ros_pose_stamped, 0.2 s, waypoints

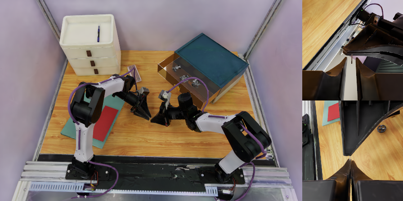R 233 11 96, 12 94 -31, 87 -25 -42, 0. L 249 33 105, -40 -83 -40, 24 -51 83, 14. Camera -164 1 957, 51 2 -86, 3 -100 -1
right_pose: {position: {x: 0.2331, y: 0.0110, z: 0.0960}, orientation: {x: -0.713, y: -0.385, z: -0.339, w: 0.478}}
right_gripper: {position: 0.0004}
left_pose: {position: {x: 0.2487, y: 0.0334, z: 0.1047}, orientation: {x: 0.835, y: 0.001, z: -0.238, w: 0.496}}
left_gripper: {position: 0.0139}

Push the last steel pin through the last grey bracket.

right_gripper: {position: 0.0000}
left_gripper: {position: 0.0008}
